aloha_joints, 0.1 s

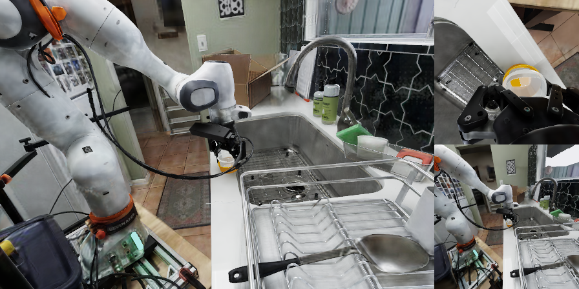R joints -14 -19 -12 -154 -5 136 -25, 353 -170 269, 0 0 -100, -5 100 0, 76. Camera -129 -634 676, 62 65 -44, 67 -73 -13
[-0.248, -0.329, -0.209, -2.690, -0.082, 2.375, -0.442, 0.86]

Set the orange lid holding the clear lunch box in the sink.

[-0.248, -0.333, -0.208, -2.685, -0.081, 2.366, -0.441, 0.45]
